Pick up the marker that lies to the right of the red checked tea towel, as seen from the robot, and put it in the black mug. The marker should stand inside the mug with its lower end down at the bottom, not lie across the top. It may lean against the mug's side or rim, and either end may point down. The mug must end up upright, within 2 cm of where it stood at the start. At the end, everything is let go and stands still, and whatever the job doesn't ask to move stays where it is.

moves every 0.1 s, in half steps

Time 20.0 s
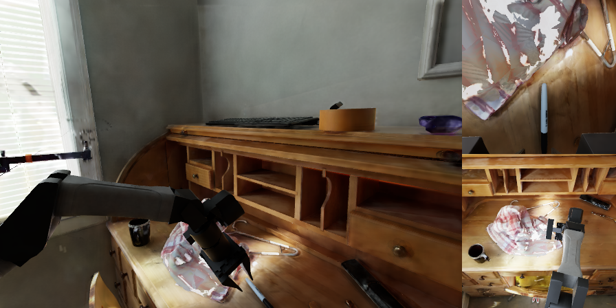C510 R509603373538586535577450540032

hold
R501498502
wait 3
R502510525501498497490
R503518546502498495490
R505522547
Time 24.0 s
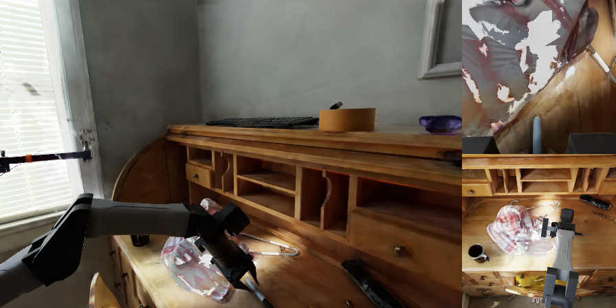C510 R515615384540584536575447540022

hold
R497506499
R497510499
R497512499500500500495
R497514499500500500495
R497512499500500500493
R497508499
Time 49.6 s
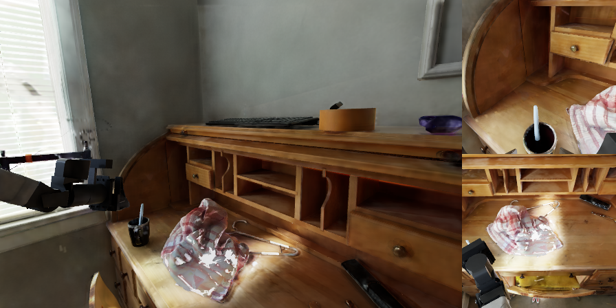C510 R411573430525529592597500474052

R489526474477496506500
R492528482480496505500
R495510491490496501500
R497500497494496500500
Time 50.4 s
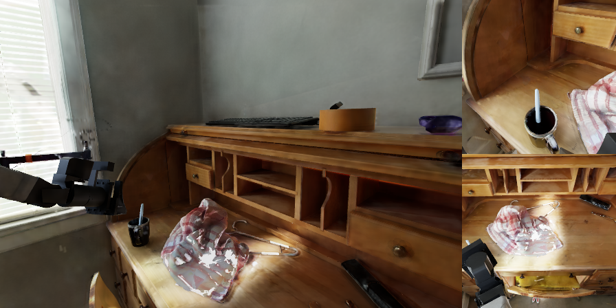C510 R410577427522539589597500476052

R501492502
R500494500
R500494500
R500494500
R502494499
R500494500
R500494500
R500494500
R501494502
R500494500
R500494500
R500494500
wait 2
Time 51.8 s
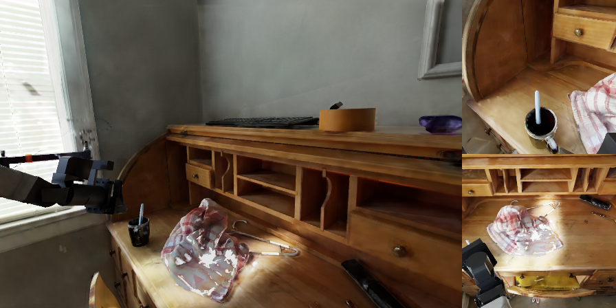C510 R410576427522538590597500476052

hold
hold
hold
hold
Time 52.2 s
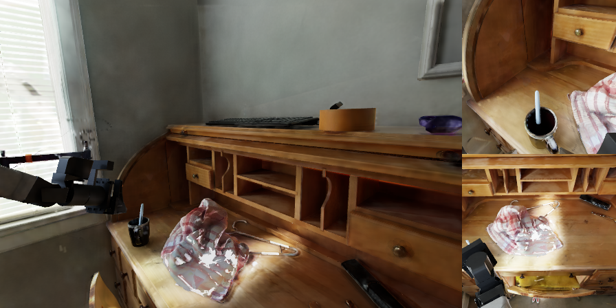C510 R410576427522538590597500476052

hold
hold
hold
hold
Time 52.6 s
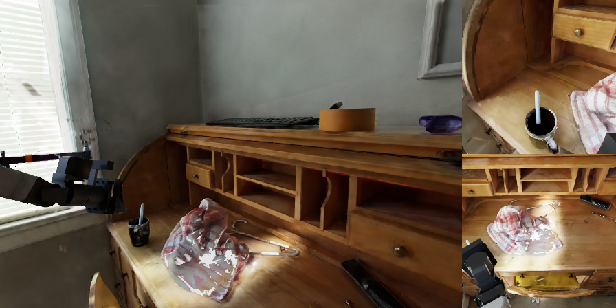C510 R410576427522538590597500476052

hold
hold
hold
hold
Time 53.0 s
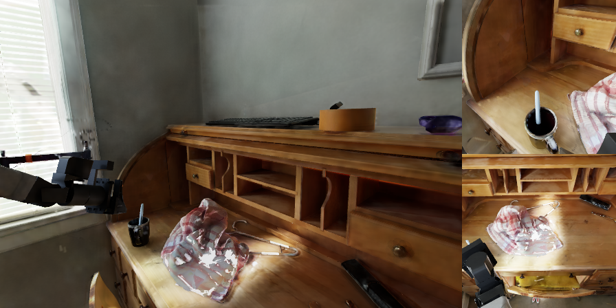C510 R410576427522538590597500476052

done
